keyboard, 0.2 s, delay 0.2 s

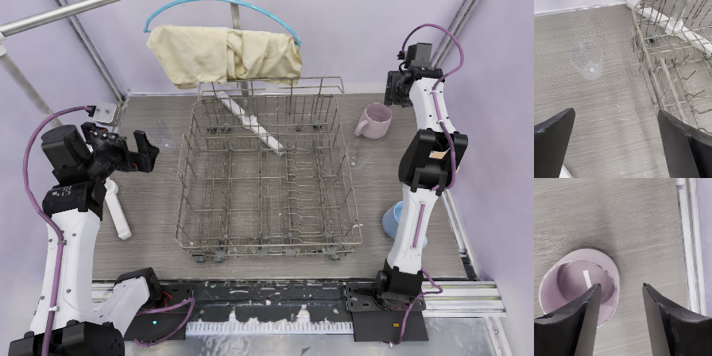R 419 731 703, 19 77 61, 98 -11 -17, 45. L -328 588 429, 20 36 91, 98 -1 -21, 89. Camera 856, -1 87 50, 100 1 0

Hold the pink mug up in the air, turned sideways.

R> f17 k2 x1
